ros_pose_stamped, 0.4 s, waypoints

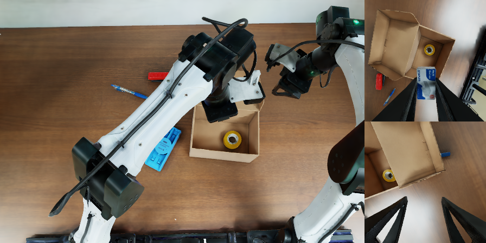R 417 -260 161, 13 29 -95, 88 -48 -2, 66. L 313 -77 212, 1 -26 -97, -98 -20 5, 30. Camera 70 29 791, 35 -2 -94, -2 -100 1
right_pose: {position: {x: 0.4173, y: -0.2597, z: 0.1608}, orientation: {x: -0.849, y: -0.503, z: -0.134, w: 0.093}}
right_gripper: {position: 0.0656}
left_pose: {position: {x: 0.3133, y: -0.0771, z: 0.2118}, orientation: {x: 0.772, y: -0.623, z: 0.084, w: 0.098}}
left_gripper: {position: 0.0302}

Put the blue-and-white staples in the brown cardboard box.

right_pose: {position: {x: 0.4172, y: -0.2605, z: 0.1608}, orientation: {x: -0.848, y: -0.504, z: -0.138, w: 0.092}}
right_gripper: {position: 0.0658}
left_pose: {position: {x: 0.2994, y: -0.1439, z: 0.1757}, orientation: {x: 0.644, y: -0.745, z: 0.116, w: 0.132}}
left_gripper: {position: 0.0144}
